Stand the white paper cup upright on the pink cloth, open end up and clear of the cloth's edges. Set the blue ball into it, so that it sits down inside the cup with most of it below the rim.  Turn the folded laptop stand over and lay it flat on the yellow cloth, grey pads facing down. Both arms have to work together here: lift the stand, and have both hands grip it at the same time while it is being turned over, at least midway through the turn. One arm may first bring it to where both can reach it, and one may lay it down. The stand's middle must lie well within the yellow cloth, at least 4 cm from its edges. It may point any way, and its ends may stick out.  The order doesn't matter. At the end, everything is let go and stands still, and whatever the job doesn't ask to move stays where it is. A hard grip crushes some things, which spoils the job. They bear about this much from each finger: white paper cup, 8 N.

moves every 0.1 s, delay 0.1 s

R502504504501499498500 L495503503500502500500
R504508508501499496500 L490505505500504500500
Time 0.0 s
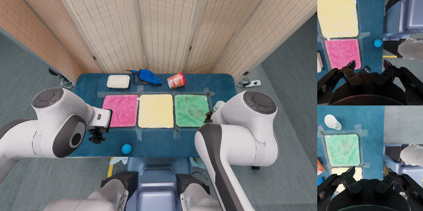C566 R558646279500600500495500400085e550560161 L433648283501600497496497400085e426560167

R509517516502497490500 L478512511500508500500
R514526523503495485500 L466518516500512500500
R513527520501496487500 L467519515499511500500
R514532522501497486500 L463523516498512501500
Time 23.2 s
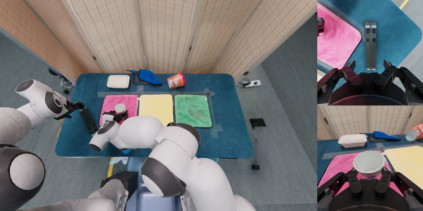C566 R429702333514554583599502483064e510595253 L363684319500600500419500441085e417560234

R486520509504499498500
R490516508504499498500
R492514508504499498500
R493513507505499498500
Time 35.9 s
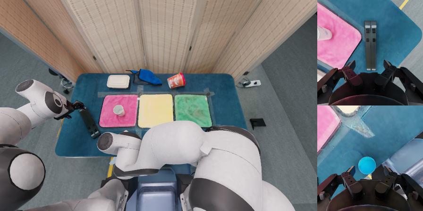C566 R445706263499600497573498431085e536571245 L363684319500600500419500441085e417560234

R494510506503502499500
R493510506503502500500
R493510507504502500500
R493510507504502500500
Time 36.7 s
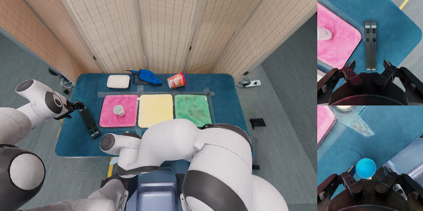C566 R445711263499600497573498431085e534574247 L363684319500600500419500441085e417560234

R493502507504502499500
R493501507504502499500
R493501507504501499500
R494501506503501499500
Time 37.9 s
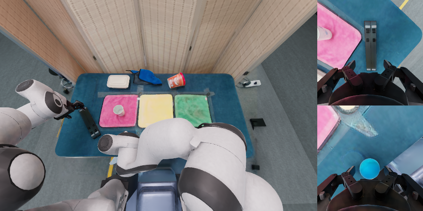C566 R443712265500600500572500430085e532575248 L363684319500600500419500441085e417560234

R501499500500500500460
R501499500500500500460
R501499500500500500460
R501499500500500500460
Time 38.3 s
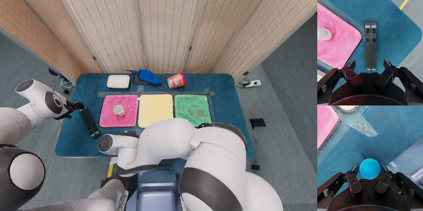C566 R443712265500600500572500430061e532575248 L363684319500600500419500441085e417560234

R501499500500500500472
R501499499500500500477
R501499499500500500477
R501499499500500500477
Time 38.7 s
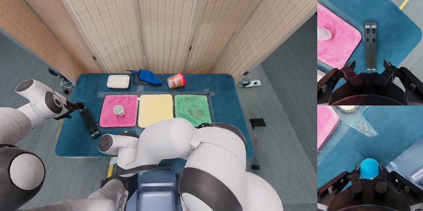C566 R443712265500600500572500430048e532575248 L363684319500600500419500441085e417560234

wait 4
R501495500
R501491500
R500479503
R500468506
R499454512
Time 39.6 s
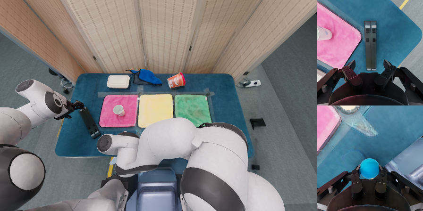C566 R443709264500600499571500430048e533574248 L363684319500600500419500441085e417560234

R499444519
R499444522
R499448522
R500466514
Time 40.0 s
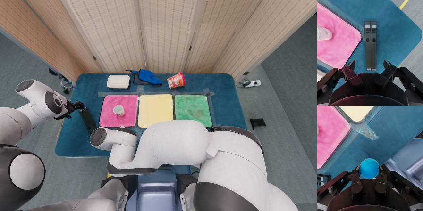C566 R441696269499600499570500429048e537570243 L363684319500600500419500441085e417560234

R501481506
R502492500
R502497498
R502497498
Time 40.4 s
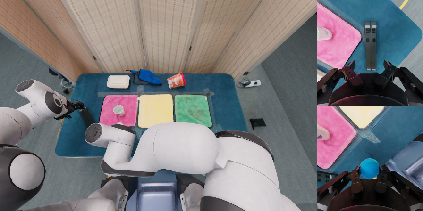C566 R441690272500600501570501429048e538567240 L363684319500600500419500441085e417560234

R502497498
R502497499
R502497501
R502497502
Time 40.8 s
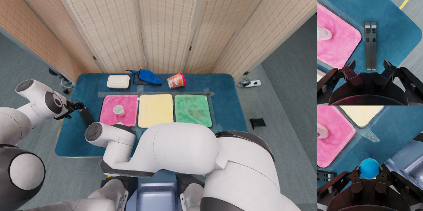C566 R441689271500600499572500430048e538567240 L363684319500600500419500441085e417560234

R502498502
hold
hold
R501502498
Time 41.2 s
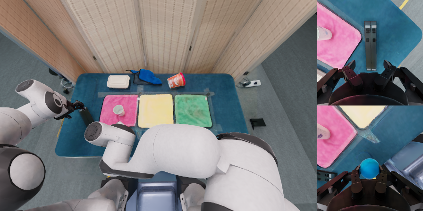C566 R441688272500600500572500430048e538566238 L363684319500600500419500441085e417560234

R500502498
R499502498
R498501499
R498501500
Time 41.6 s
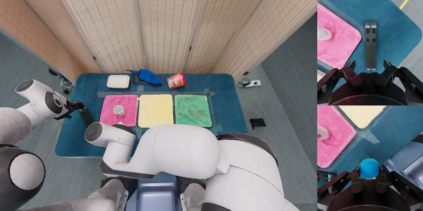C566 R442689272500600500572500430048e538566238 L363684319500600500419500441085e417560234

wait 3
R498499501
R498499500
R498499500
R498499500
hold
